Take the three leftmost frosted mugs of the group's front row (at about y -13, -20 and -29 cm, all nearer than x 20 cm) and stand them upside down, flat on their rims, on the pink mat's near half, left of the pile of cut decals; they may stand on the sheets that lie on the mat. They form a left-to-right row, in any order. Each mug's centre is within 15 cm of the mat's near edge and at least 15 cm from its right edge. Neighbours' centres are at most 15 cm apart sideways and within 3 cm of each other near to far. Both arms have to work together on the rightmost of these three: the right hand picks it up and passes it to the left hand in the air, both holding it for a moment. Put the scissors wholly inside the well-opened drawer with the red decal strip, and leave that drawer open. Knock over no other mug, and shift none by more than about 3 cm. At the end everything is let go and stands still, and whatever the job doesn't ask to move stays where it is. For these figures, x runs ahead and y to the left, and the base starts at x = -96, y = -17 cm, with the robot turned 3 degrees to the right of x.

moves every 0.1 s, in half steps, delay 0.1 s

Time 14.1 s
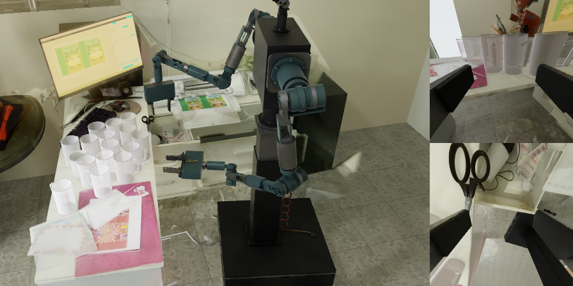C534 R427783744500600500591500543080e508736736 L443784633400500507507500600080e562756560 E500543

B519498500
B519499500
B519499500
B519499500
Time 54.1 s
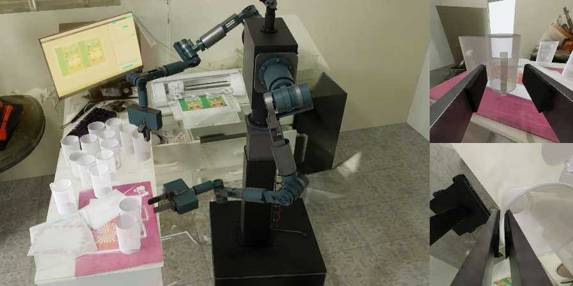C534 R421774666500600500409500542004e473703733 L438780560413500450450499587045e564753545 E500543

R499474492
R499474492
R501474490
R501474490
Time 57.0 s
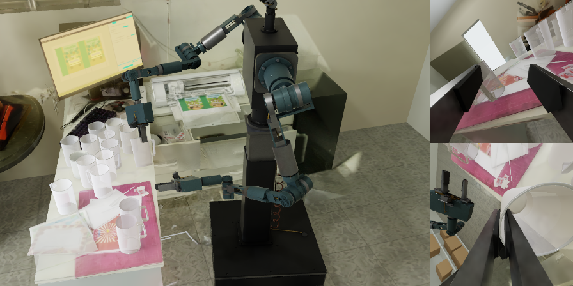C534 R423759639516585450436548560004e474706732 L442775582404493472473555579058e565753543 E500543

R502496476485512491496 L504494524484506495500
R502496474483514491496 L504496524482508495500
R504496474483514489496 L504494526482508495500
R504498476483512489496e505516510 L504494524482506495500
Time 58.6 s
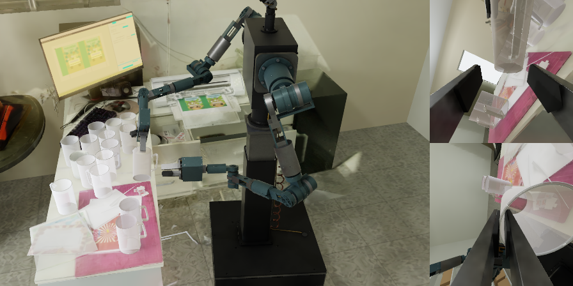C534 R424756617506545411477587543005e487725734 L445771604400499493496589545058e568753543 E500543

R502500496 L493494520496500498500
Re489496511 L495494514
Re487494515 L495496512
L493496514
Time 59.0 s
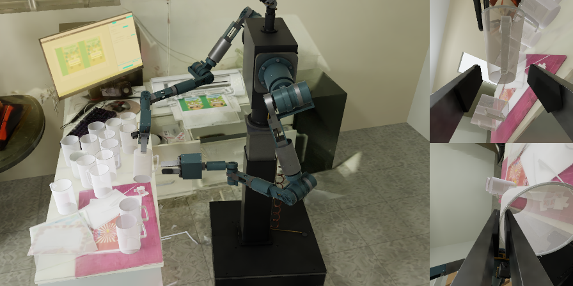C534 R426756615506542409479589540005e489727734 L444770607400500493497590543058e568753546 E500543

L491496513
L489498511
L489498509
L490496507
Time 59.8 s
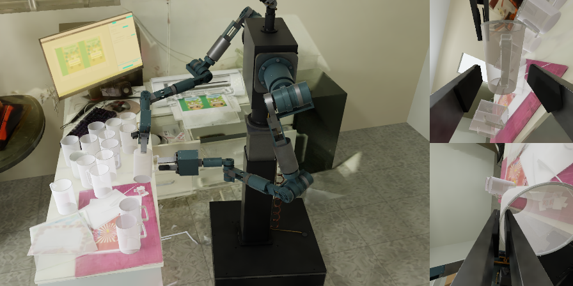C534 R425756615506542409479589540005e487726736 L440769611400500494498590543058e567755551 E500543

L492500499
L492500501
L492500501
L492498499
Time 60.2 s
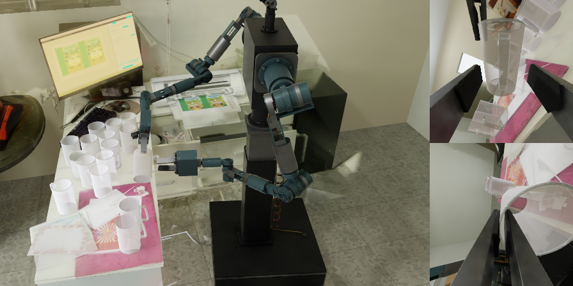C534 R425756615506542409479589540005e487726736 L439769611400501494498590543058e566755551 E500543

L494498500
Re489492511 L494500500
Re489492511 L492500499
L492500499
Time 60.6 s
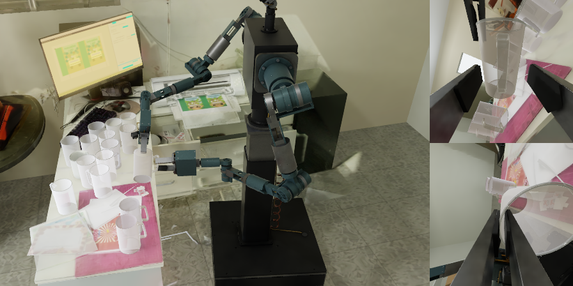C534 R425756615506542409479589540005e486725737 L438769611400501494498590543058e565755552 E500543

L492500499
L492500499
L494500500
hold
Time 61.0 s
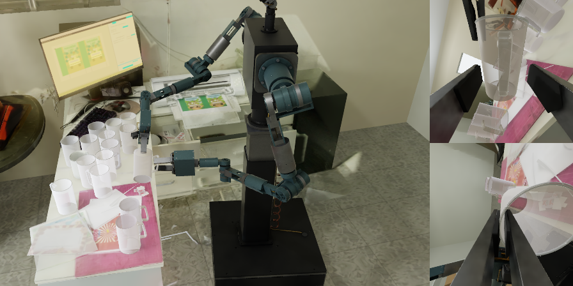C534 R425756615506542409479589540005e486725738 L436769611400501494498590543058e564755552 E500543

hold
hold
hold
L500496498498500502460
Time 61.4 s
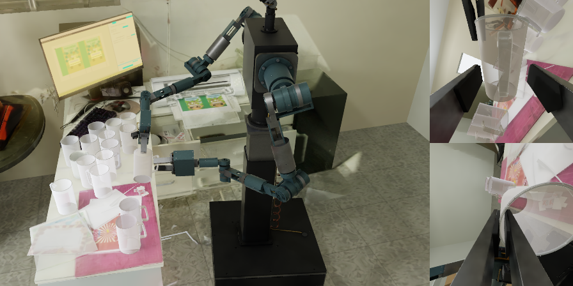C534 R425756615506542409479589540005e486725738 L436769611400501494498590543058e564755552 E500543

L500496498496498502460
L498498498498498502463
L500500500500500500477
L500500500500500500490
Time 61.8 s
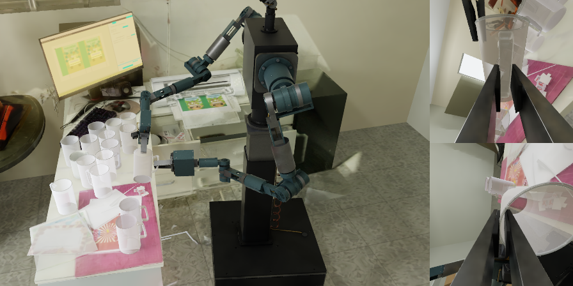C534 R425756615506542409479589540005e485725738 L436769611400500493497591541011e563755552 E500543

L500500500500500500490
L500500500500500500490
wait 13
R500500500500500500526
R500500500500500500526
R500500500502500500512
hold
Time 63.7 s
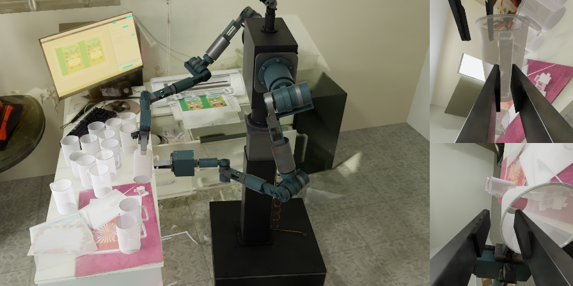C534 R425756615506542409480589540030e485725738 L436769611400500493497591541011e563755552 E500543

hold
hold
R499496510
R499492520
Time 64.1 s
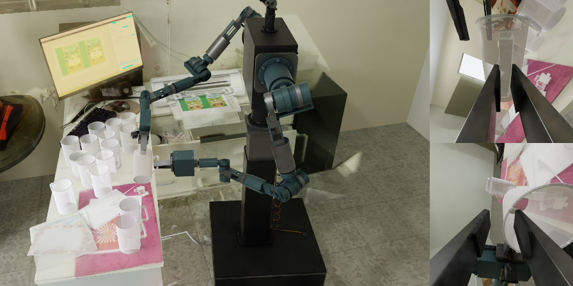C534 R425755616506542409480589540030e485725738 L436769611400500493497591541011e563755552 E500543

R498490524 L500502494
R498490526 L501506486
R498490526 L499508482490498497490
R498490524 L497506482478496497490
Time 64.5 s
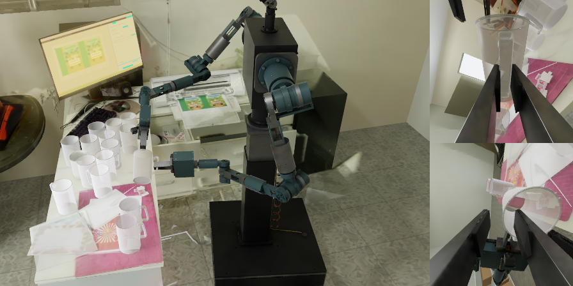C534 R425753620505542410479589540030e485726743 L436770609400500493497592540011e564755552 E500543

R498492524 L495504484470494494490
R498492526 L495504484466492494490
R498490526 L495504486466492494490
R496490524 L493504486464492494490
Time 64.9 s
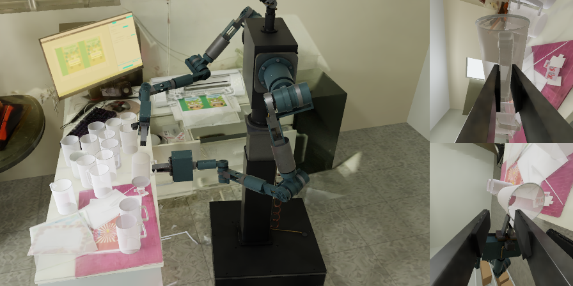C534 R424751626505542410479589540030e485727747 L434770606401502488499598518011e564755553 E500543

R496490524 L493504486464492494490
R498490526 L495502486464492492490
R499492522 L495502486464490492490
R499492520 L493502486466490494490
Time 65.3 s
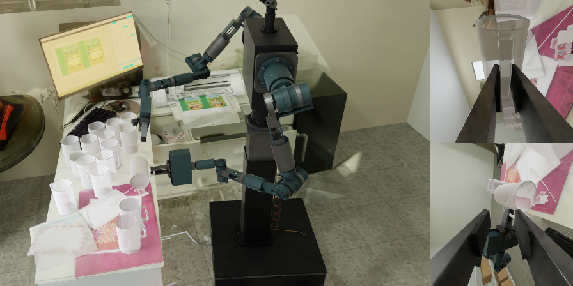C534 R424749630505543410479589541030e484728751 L433771603402503481505599491011e564756556 E500543

R499496510 L493502486466492494490
L495502486464492492490
L495504486464492492490
L493502486464492492490
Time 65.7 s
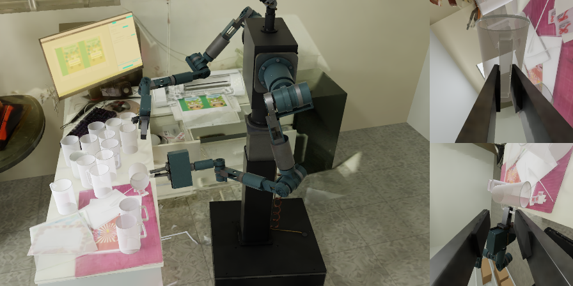C534 R424748632505542410479589541030e484728753 L433773599403503475512593465011e564756560 E500543

L493502486465492490490
L493502488467494490490
L493502486467494488490
L493502486467492488490
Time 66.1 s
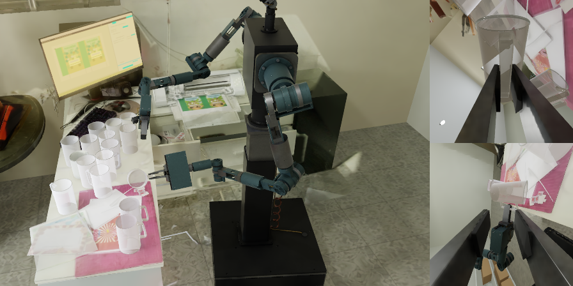C534 R424748632505542410479589541030e484728753 L431773596405503469521579442011e563756563 E500543

L495502486467492488490
L493502486467492488490
L493502486467492486490
L493502486467492486490
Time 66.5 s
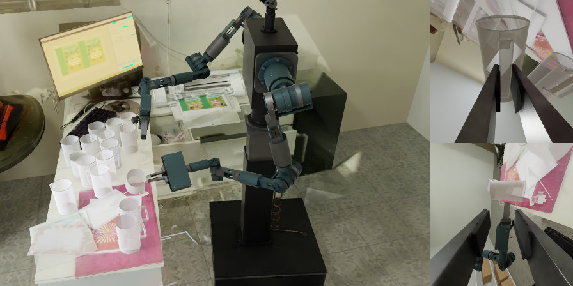C534 R424748632505542410479589541030e484728753 L430774593407503463532559426011e562756566 E500543

L495504486467492486490e482500505
L495502488467492486490e478500503
L493500490467492486490
L493502486469492486490
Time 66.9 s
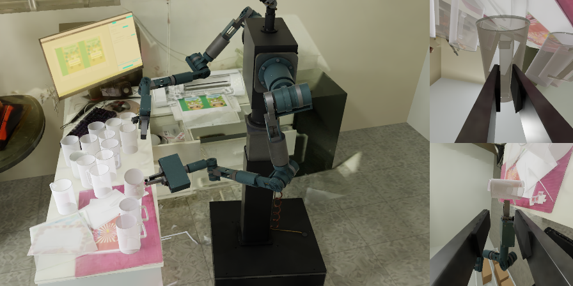C534 R424748632505542410479589541030e484728753 L429775590410503456542535416011e559757568 E500543

L495504486473492486490
L495504484475492488490
L495506484477494490490e479500489
L497508484481496491490e479500483
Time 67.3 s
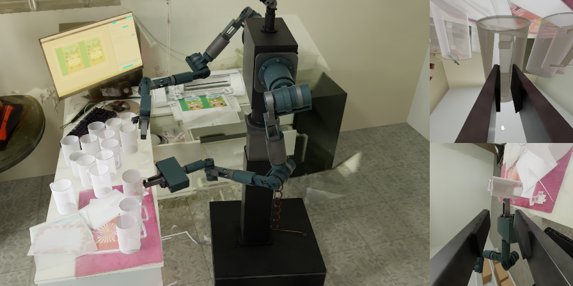C534 R424748632505542410479589541030e484728753 L428775586413502451549512414011e557756570 E500543

L499506484484498493490
L501510482488498495490
L501512482492498497490
L501512482
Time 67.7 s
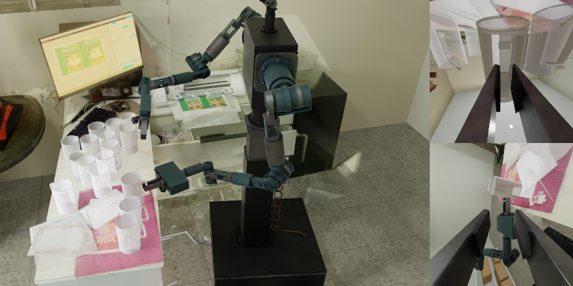C534 R424748632505542410479589541030e484728753 L428777583414501449551501414011e555756568 E500543

L501508488
L503506490
L503508488
L503508488e495500484
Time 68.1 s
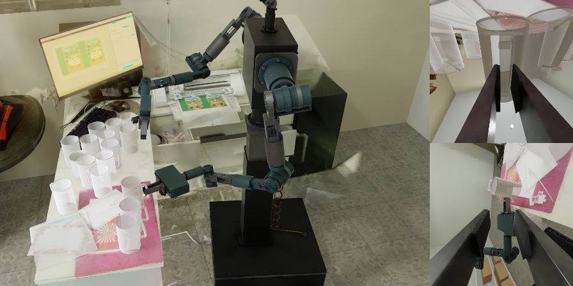C534 R424748632505542410479589541030e484728753 L428779580414500449551500414011e555756566 E500543

L503508490e493500484
L500506494
L500506494
L501506492
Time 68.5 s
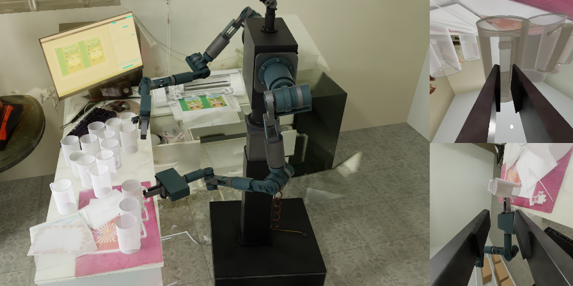C534 R424748632505542410479589541030e484728753 L429781578414501449551500414011e554756563 E500543

L501504492
L502504494
L502504498
L500504498
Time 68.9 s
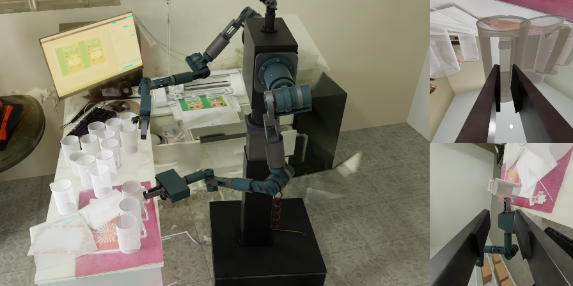C534 R424748632505542410479589541030e484728753 L429782577414500449551500414011e554756563 E500543

L500504498
L500506498
L500506498
L500506498
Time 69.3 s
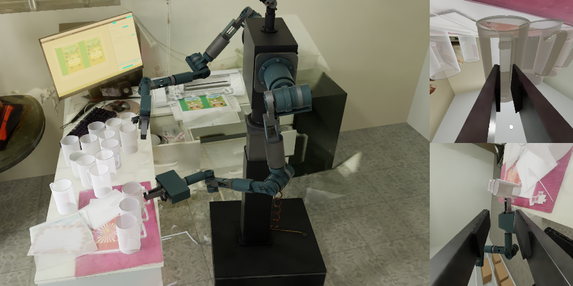C534 R424748632505542410479589541030e484728753 L429783577414501449551500414011e554756562 E500543

L500504498
L500504498
L500506500
L500506500
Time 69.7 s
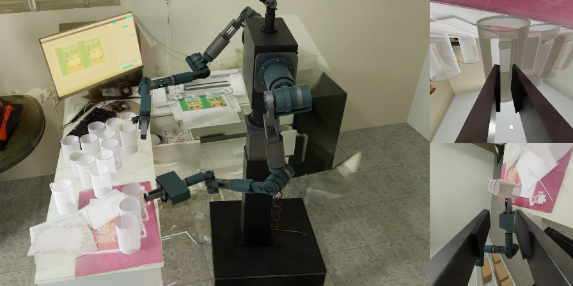C534 R424748632505542410479589541030e484728753 L429784576414501449551500414011e554756562 E500543

L500506500
L500506500
hold
hold
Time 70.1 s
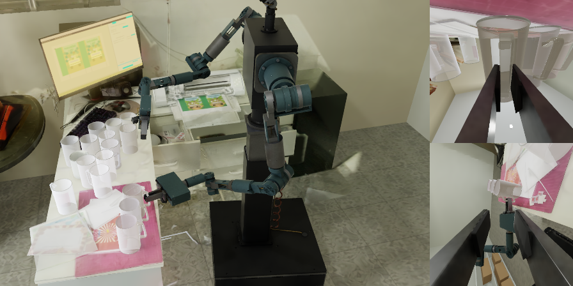C534 R424748632505542410479589541030e484728753 L430785576414500449551500414011e554756562 E500543

hold
hold
L498500500498500500535
L500500500498500500535
L500500500500500500520
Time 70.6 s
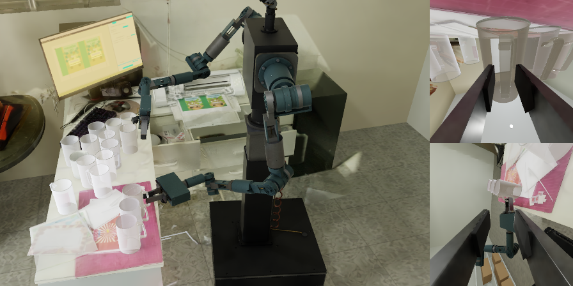C534 R424748632505542410479589541030e484728753 L429785576414500449551499414035e553756562 E500543

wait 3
L508500505
L513500509
L519500511
L521498511
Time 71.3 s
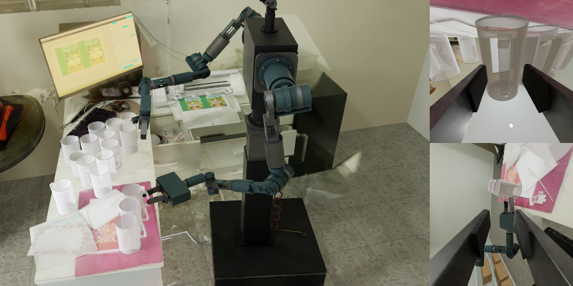C534 R424748632505542410479589541030e484728753 L430785577414499448552500414045e554756563 E500543

L512500507
L510494507
L515488509
L515484511
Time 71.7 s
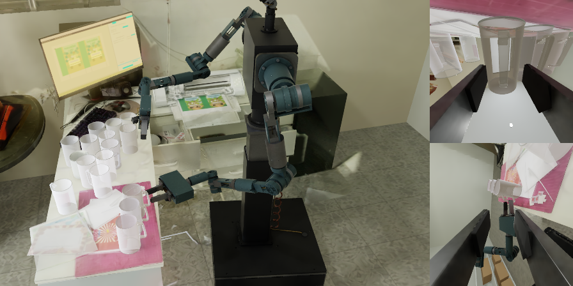C534 R424748632505542410479589541030e484728753 L433784578414499449551499414045e556756563 E500543

L513482509
L514480507
L513480509
L513480509
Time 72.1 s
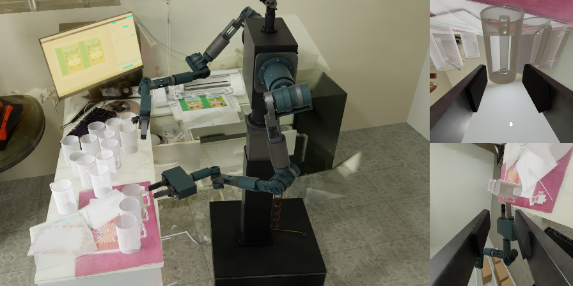C534 R424748632505542410479589541030e484728753 L436779580414500449551500414045e559756563 E500543

L514478507
L508488505
hold
hold
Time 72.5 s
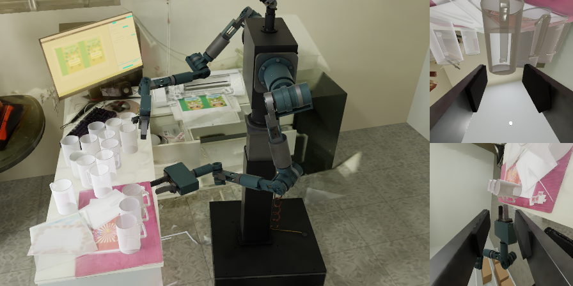C534 R424748632505542410479589541030e484728753 L438776581414499449551500414045e562756563 E500543

hold
hold
hold
hold
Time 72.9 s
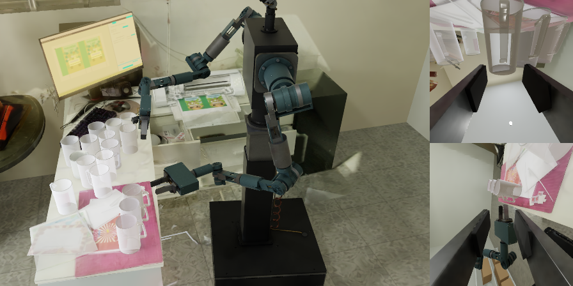C534 R424748632505542410479589541030e484728753 L438776581414500449551500414045e562756563 E500543

hold
hold
hold
hold
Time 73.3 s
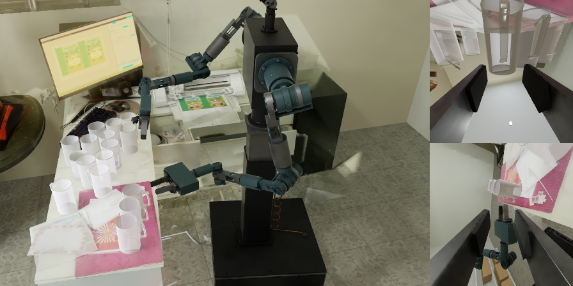C534 R424748632505542410479589541030e484728753 L438776581414500449551500414045e562756563 E500543

hold
hold
hold
hold
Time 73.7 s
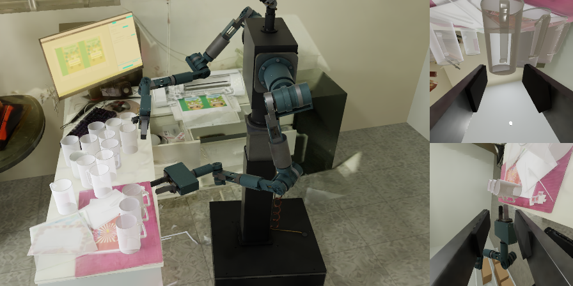C534 R424748632505542410479589541030e484728753 L438776581414500449551500414045e562756563 E500543

done
